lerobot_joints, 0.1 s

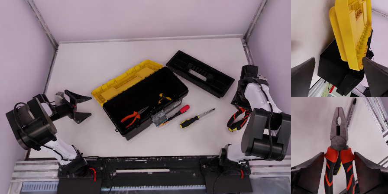R joints -15 80 50 -42 22 17, 236 -426 79, 18 -43 -88, -61 -75 24, 59. L joints 33 93 35 -16 62 -31, 277 297 74, 60 -67 -43, 44 -17 88, 88. Camera -199 -9 956, 51 3 -86, -1 -100 -4
{"right_j1.pos": -15.2, "right_j2.pos": 80.4, "right_j3.pos": 49.9, "right_j4.pos": -41.7, "right_j5.pos": 21.5, "right_j6.pos": 17.5, "right_grip.pos": 66, "left_j1.pos": 33.4, "left_j2.pos": 93.1, "left_j3.pos": 35.5, "left_j4.pos": -16.0, "left_j5.pos": 62.2, "left_j6.pos": -30.7, "left_grip.pos": 99}

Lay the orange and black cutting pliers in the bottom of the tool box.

{"right_j1.pos": -13.8, "right_j2.pos": 79.1, "right_j3.pos": 57.3, "right_j4.pos": -48.9, "right_j5.pos": 20.6, "right_j6.pos": 16.3, "right_grip.pos": 21, "left_j1.pos": 33.4, "left_j2.pos": 93.1, "left_j3.pos": 35.5, "left_j4.pos": -16.0, "left_j5.pos": 62.2, "left_j6.pos": -30.7, "left_grip.pos": 99}
